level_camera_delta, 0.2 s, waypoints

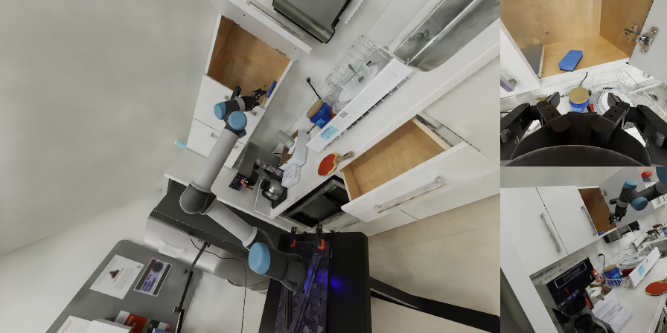R 78 32 999, 56 54 63, 73 5 -68, 85. Camera 571, -30 16 94, 47 88 0

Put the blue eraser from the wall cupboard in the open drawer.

R526490510503494489500
